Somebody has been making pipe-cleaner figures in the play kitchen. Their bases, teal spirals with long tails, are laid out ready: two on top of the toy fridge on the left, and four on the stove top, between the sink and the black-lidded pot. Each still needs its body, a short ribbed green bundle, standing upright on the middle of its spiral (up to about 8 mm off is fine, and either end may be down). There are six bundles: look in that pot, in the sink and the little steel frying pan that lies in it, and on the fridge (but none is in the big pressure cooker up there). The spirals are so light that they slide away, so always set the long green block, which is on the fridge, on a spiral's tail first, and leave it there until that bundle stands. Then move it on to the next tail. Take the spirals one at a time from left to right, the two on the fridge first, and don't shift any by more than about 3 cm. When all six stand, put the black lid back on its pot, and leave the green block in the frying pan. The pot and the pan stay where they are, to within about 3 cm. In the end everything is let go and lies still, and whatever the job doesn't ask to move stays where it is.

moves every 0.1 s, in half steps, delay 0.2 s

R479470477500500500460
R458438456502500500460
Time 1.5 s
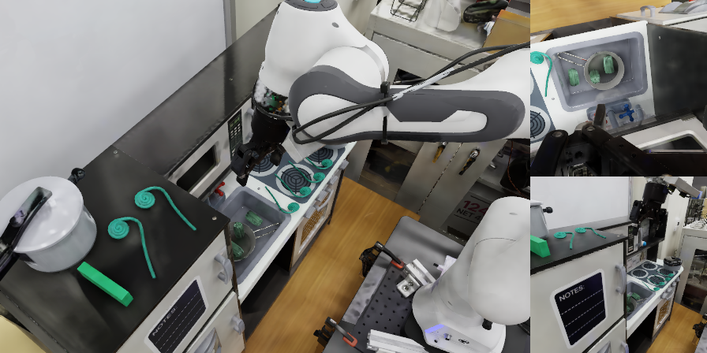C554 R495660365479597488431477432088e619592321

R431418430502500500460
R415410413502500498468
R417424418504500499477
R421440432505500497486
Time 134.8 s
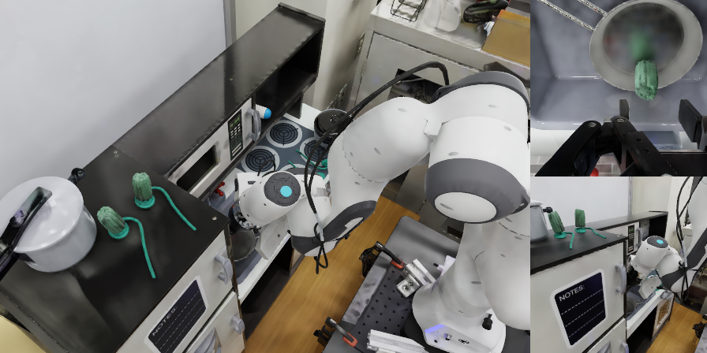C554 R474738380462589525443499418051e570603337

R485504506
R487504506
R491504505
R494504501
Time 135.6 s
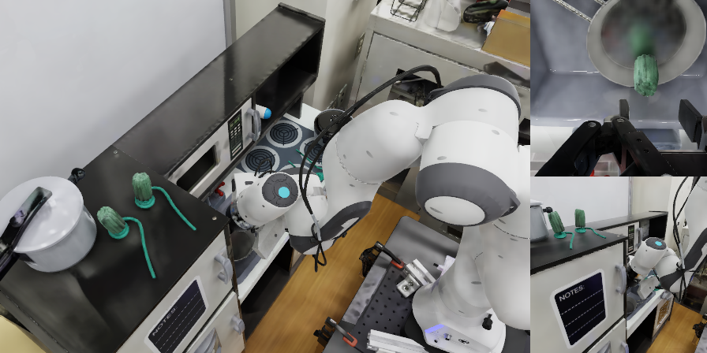C554 R471739381461588525444499417051e568604337

R502496500
R502496500
hold
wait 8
R504500501
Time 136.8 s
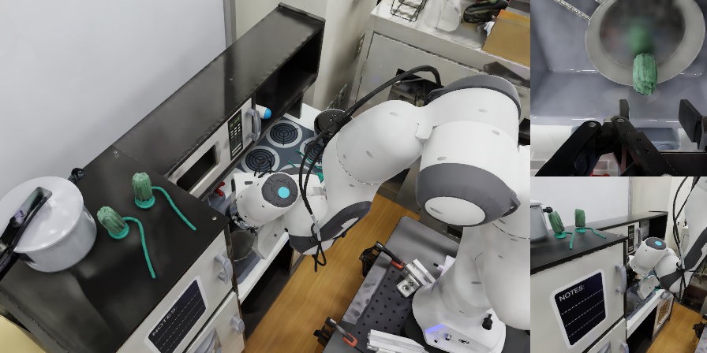C554 R471738381461588525444499417051e568604337

R504502501
R504502499
R504502499
R505502497
R505502497
R504516499500498498500
R506528499503498496500
R502538502
R493546505
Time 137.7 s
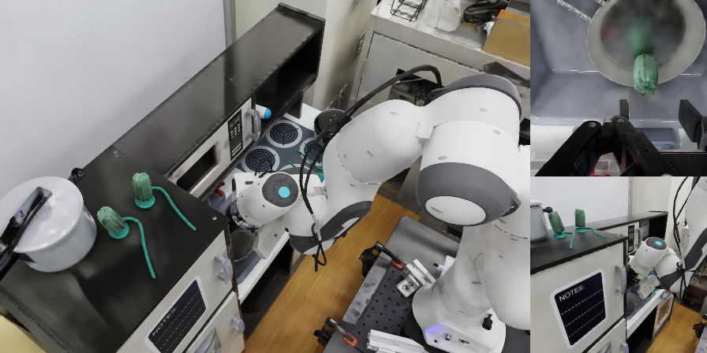C554 R472739381461589525444499417051e567605337

R489538505
R483538508
R476534511
R474532510
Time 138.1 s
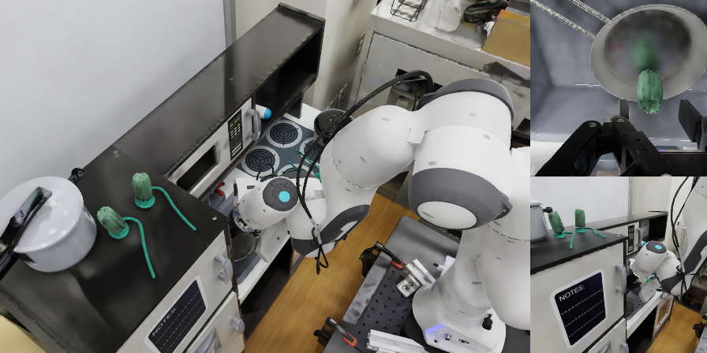C554 R474744380463590525445501417051e565606336

R472526510
R472524510
R472524510
R474526510
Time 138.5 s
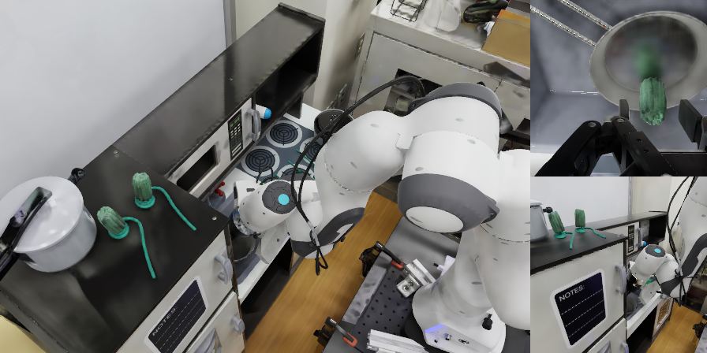C554 R473747381463590525445501416051e562608336

R474528510
R475524509
R477518509
R477512507
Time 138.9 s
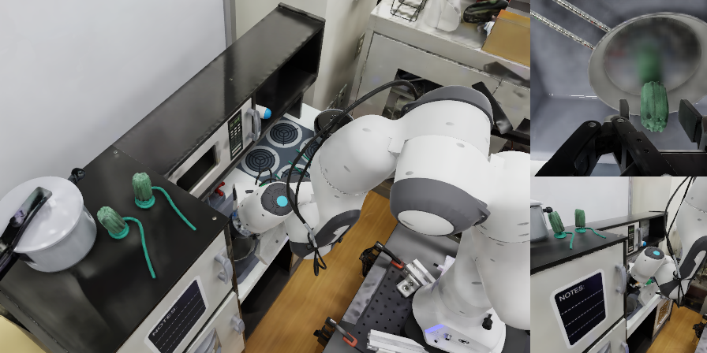C554 R473749381463590525446501416051e560610336

R479508507
R479508507
R479508507
R481508505
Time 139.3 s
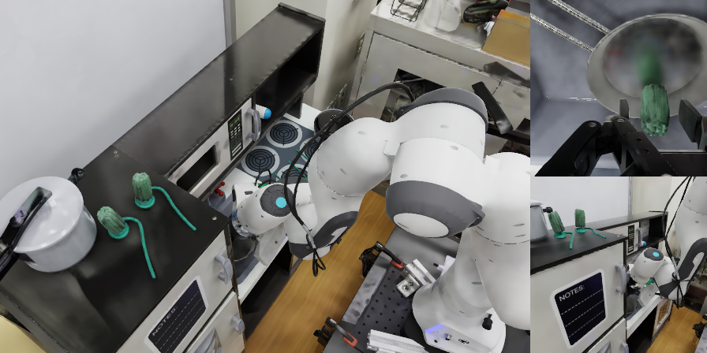C554 R472750381463589525445501416051e559611336

R487508504
R493506503
hold
hold
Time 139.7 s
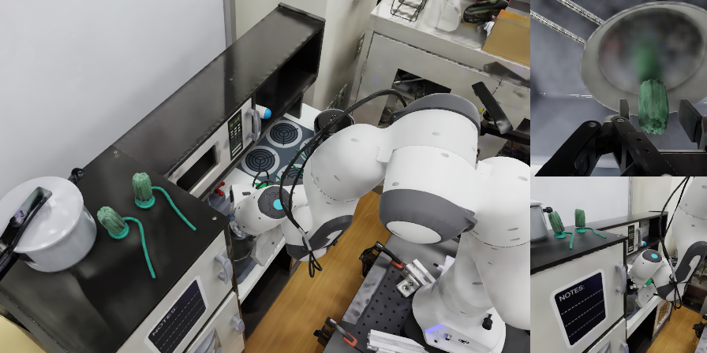C554 R470751382462589526445501416051e557613335

R502496500
R502496498
R502496498
R502496498
R502496498
R502496498
R502496498
R502496498
R502496498
R502496498
R504498499
R504500499
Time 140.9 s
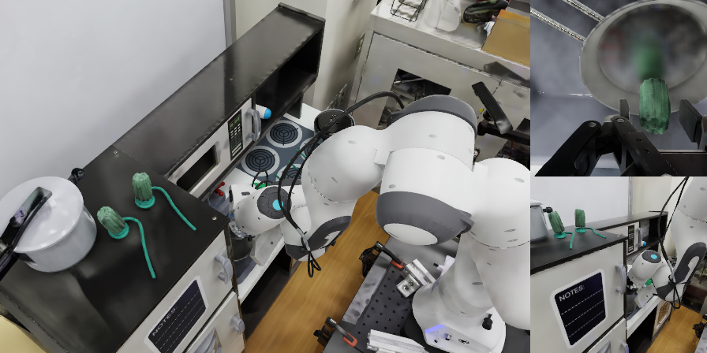C554 R469751382462588526445501416051e556613335

R506502499
R506502499
R506502499
R504502499
hold
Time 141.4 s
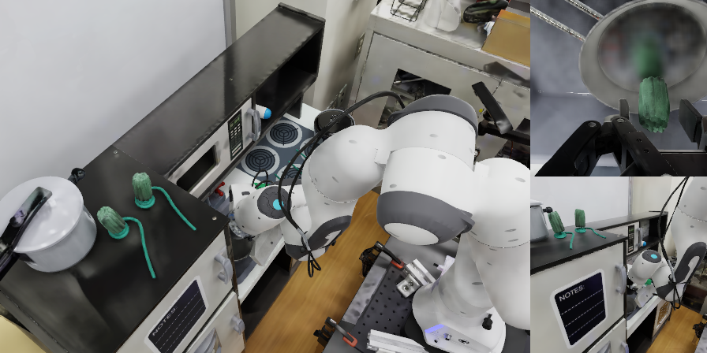C554 R470751382462588526445501417051e556613335

hold
hold
hold
R502500500500498500460
R502500500500498500460
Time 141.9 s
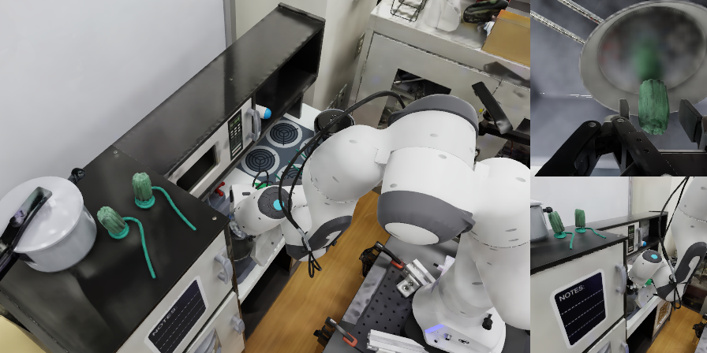C554 R470751382462589526445501417051e556613335

R500500500500498500460
R500498500500498500462
R500498500500498500471
R500500502500498500479
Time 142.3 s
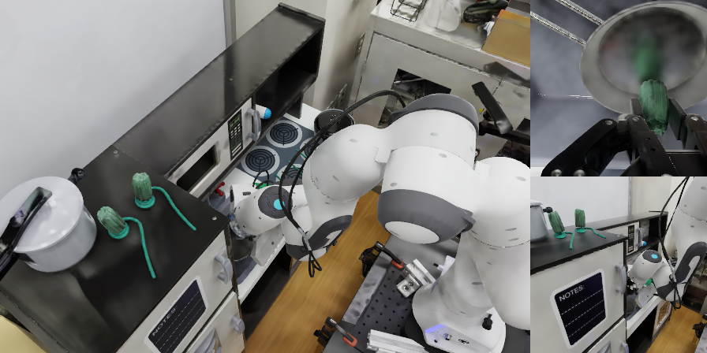C554 R470751382462589526445500417021e557613335

R502502502500498500481
R500500500500498500481
R500500500502498500481
hold
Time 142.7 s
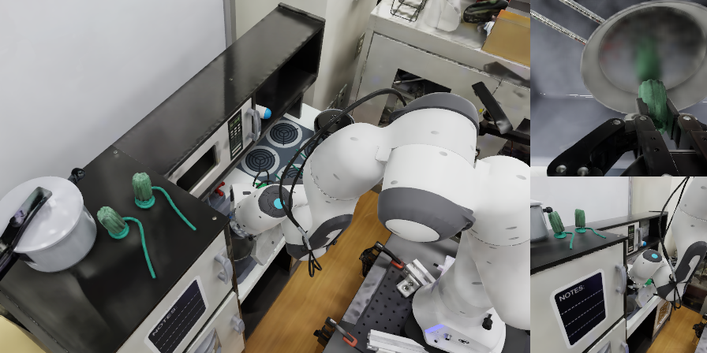C554 R470751382462589526445500416019e557613336

hold
hold
hold
R502486498
R505472495
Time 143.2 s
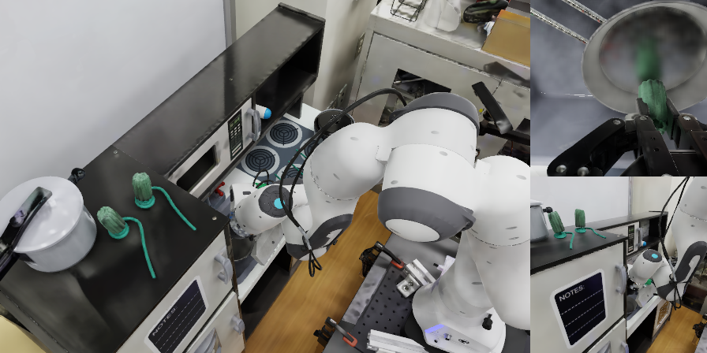C554 R470751382462589526446501416019e557612336

R509448493
R514428490
R533400493498498500490
R551378495496492497490
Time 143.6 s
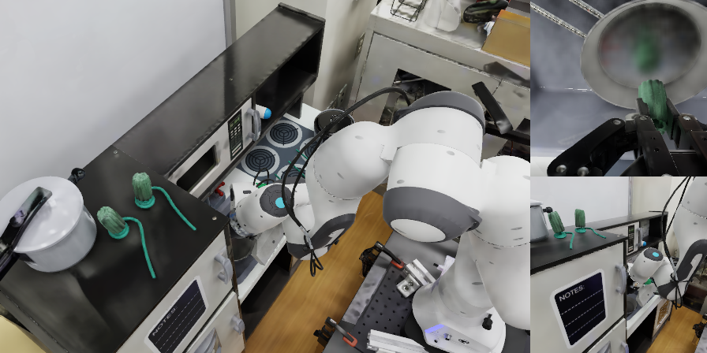C554 R470747381460588526446500416019e562609336

R572380504496488497490
R588386519496486499490
R588412523498488500490
R579438515498490498490
